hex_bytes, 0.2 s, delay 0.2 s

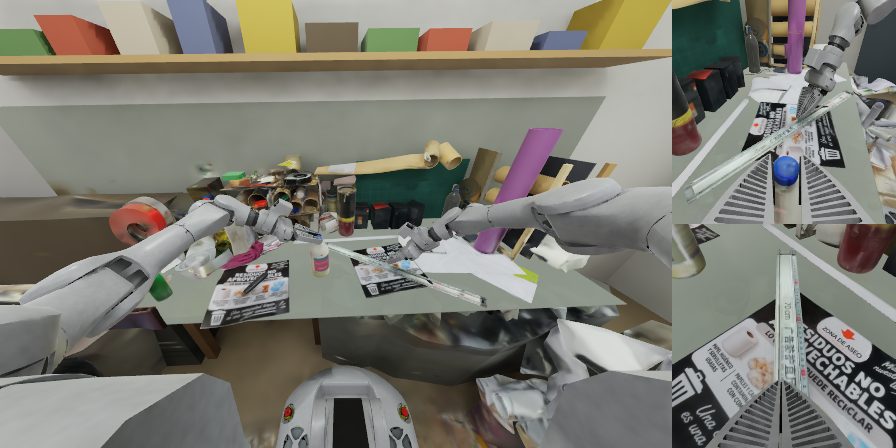R 235 594 654, -51 80 31, 52 0 85, 0. L -78 430 614, 82 51 25, 29 0 -96, 29. Base. Camera 651, -1 51 86, 100 2 0

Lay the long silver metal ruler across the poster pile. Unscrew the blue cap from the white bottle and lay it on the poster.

8057E780D8098027FEFFF7FB8058067F97FF7FBFFF800800800
